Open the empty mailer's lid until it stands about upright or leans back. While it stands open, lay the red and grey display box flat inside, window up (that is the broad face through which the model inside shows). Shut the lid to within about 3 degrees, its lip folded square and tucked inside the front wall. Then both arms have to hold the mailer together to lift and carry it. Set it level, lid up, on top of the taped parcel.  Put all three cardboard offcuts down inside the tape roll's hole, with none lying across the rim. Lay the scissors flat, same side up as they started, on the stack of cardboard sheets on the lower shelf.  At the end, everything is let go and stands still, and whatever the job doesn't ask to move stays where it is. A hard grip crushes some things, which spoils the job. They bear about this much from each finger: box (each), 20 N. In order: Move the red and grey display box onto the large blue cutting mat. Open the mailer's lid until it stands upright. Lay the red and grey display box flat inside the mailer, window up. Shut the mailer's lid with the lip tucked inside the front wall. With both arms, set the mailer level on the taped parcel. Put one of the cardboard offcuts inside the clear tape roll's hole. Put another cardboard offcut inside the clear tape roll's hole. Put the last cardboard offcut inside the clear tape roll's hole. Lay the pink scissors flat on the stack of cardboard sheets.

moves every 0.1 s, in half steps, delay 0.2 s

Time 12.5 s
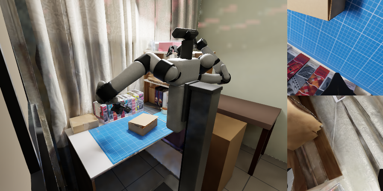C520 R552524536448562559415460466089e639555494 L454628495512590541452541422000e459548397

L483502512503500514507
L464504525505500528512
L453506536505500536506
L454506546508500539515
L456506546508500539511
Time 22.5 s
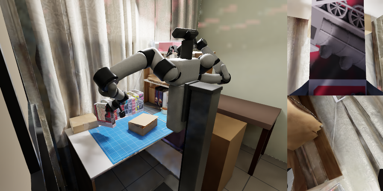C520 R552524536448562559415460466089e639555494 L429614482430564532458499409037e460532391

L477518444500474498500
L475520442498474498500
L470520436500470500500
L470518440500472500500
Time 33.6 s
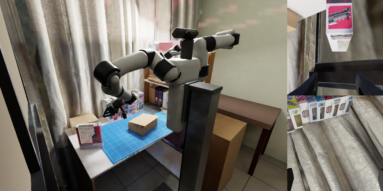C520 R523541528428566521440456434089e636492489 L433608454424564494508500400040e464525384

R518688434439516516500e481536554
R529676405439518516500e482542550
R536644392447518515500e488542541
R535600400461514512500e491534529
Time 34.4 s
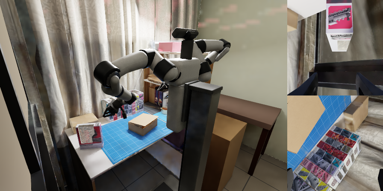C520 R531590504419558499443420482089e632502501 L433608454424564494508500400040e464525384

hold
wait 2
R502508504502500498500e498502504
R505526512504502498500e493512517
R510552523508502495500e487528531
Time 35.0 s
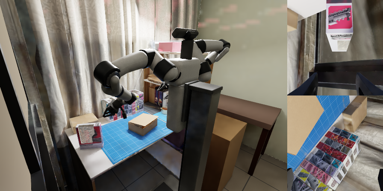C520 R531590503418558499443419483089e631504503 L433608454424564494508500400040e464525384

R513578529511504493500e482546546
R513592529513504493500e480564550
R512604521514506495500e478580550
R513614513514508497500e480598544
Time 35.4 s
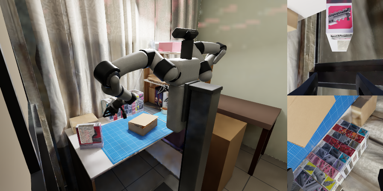C520 R533605511420559508441423476089e628514510 L433608454424564494508500400040e464525384

R510614501514508499500e483610534
R507608491514510503500e486616519
R512604477511512505500e490618505
R511590471509514505500e495610490
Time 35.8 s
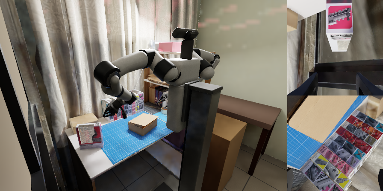C520 R534623514420557520440426470089e625530516 L433608454424564494508500400040e464525384

R509572467509514505500e500598480
R511560467507512505500e502582474
R512546473504510504500e502562476
R508528481502506502500e502538482
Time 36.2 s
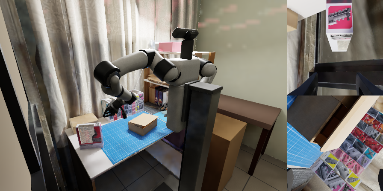C520 R536637510420551532441425470089e624548514 L433608454424564494508500400040e464525384

R503512490e501516492
R502504498
R502504500
hold
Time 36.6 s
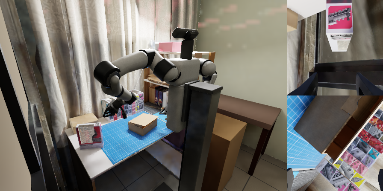C520 R537640508420550534441425471089e624554512 L433608454424564494508500400040e464526384

hold
L507506505502504498500e500502500
L530520523507512489500e500506502
L564538544514524481500e500514502
L596550562519534470500e500520504
L623550573527540463500e499524506
L639544572531538461500e501526506
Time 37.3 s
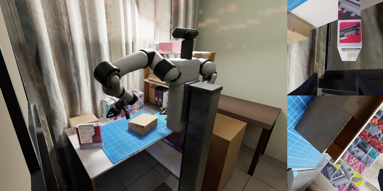C520 R537640508420550534441425471089e624554512 L443613460431572510494508400040e464527385

L641532565531534461500e501526506
L630516558529530463500e501524506
L604504543523522470500e500518504
L567502526514512481500e500512502
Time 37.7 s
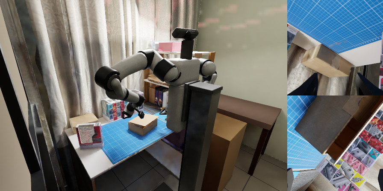C520 R537641508420550534441425471089e624554512 L470620473458582540475532408040e464531385

L531502511507506491500e500508502
L512500505
L506502503
L506502503
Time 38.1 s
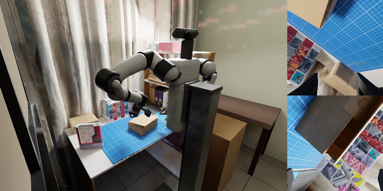C520 R537641508420550534441425471089e624554512 L477620476466582547473539412040e464532386

L506502501
L506502501
L504502502
hold
hold
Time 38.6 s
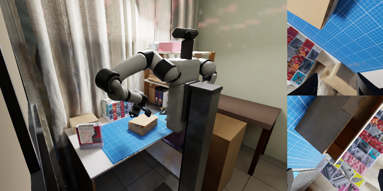C520 R537641508420550534441425471089e624554512 L478620476467582547473539412040e464533386

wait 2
L506504503502500498500e500506500
L523514512505504489500e500518500
L546526524512508479500e500538500
L567534534519510470500e504554500
L587540534523510462500e510570497
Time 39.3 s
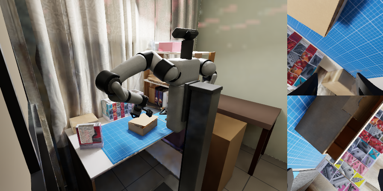C520 R537641508420550534441425471089e624554512 L483622479475582552473546415040e464537386

L598540535526508455500e517582492
L600532535532504451500e529588487
L599522531535498447500e538590480
L587512524537492444500e548586476
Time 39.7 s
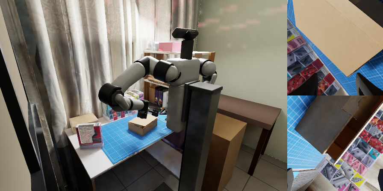C520 R537641508420550534441425471089e624554512 L501627488502572570486569429040e467551384

L570502518535486447500e556578473
L551498509532480453500e560568470
L536496503530478457500e560558472
L520498498525478466500e554544475
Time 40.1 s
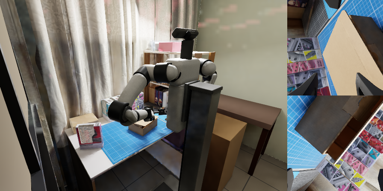C520 R537641508420550534441425471089e624554512 L516626494517543589524586454040e478567379

L508500495516482476500e542530480
L506500495509490485500e527516487
L502502496503496494500e510506495
hold
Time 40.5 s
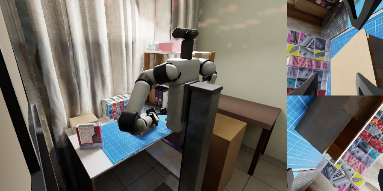C520 R537641508420550534441425471089e624554512 L518625493514531594541585466040e485573376

L498504498
L498504498
L498504498
L498504498
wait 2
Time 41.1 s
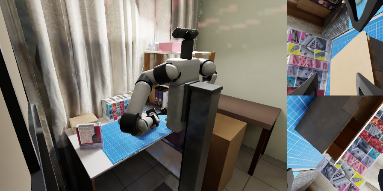C520 R537641508420550534441425471089e624554512 L518626493513530594542585467040e486574375

hold
R500500500500500500460
R500500500500500500460
R500500500500500500460
R500500500500500500460
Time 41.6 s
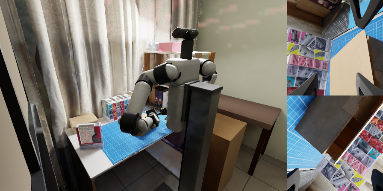C520 R537641508420550534441425471054e624554512 L518626493513530594542585467040e486574375

R500500500500500500462
R500500500500500500478
hold
hold
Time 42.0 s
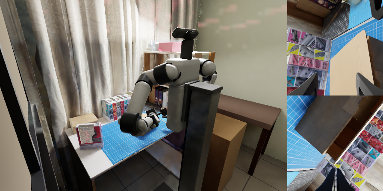C520 R537641508420550534441425471000e624554512 L518626493513530594541585467040e486574376

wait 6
L499512506
L497526512
L498546524
L499554534502502500500
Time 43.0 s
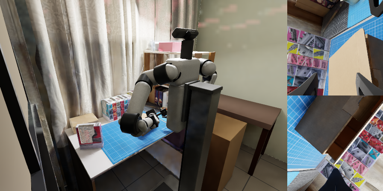C520 R537641508420550534441425471000e624554512 L517629493513531594541585466040e487576377

L497546532
L501528536e540540518
L504524544502502500500e544542522
L512522543
